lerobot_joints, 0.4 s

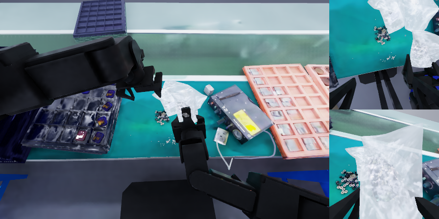R joints -7 17 66 -100 7 -62 42, 466 -74 115, 90 -5 -43, 4 -98 20, 63. L joints 61 -28 -78 110 89 72 -69, 497 68 219, -2 -23 -97, -8 -97 23, 88. Torso joints 11. Base. Camera 221 22 603, 50 -3 -87, -5 -100 1
{"right_j1.pos": -6.6, "right_j2.pos": 17.4, "right_j3.pos": 66.1, "right_j4.pos": -100.4, "right_j5.pos": 6.6, "right_j6.pos": -62.3, "right_j7.pos": 42.3, "right_grip.pos": 63, "left_j1.pos": 61.1, "left_j2.pos": -27.7, "left_j3.pos": -77.8, "left_j4.pos": 109.6, "left_j5.pos": 89.5, "left_j6.pos": 72.1, "left_j7.pos": -69.0, "left_grip.pos": 88, "t1.pos": 11.1, "forward.pos": 0.0, "left.pos": 0.0, "turn_left.pos": 0.0}

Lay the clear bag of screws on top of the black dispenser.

{"right_j1.pos": -4.9, "right_j2.pos": 29.3, "right_j3.pos": 61.5, "right_j4.pos": -109.2, "right_j5.pos": -8.9, "right_j6.pos": -54.1, "right_j7.pos": 34.3, "right_grip.pos": 52, "left_j1.pos": 61.1, "left_j2.pos": -31.1, "left_j3.pos": -77.3, "left_j4.pos": 112.2, "left_j5.pos": 89.8, "left_j6.pos": 71.1, "left_j7.pos": -69.4, "left_grip.pos": 90, "t1.pos": 11.1, "forward.pos": -0.1, "left.pos": 0.0, "turn_left.pos": 0.0}
